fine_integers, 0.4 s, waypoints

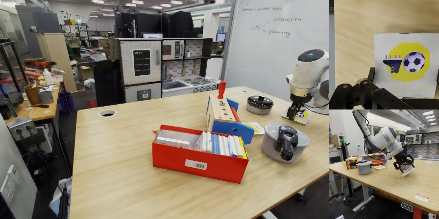R 517 -296 34, 6 -53 -85, -8 84 -53, 89. Camera 249 639 392, 77 -46 -45, -51 -86 2
51692,-29580,3378,-1432,29823,-8554,8860

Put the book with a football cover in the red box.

51135,-28466,3195,-1121,29097,-11197,8857
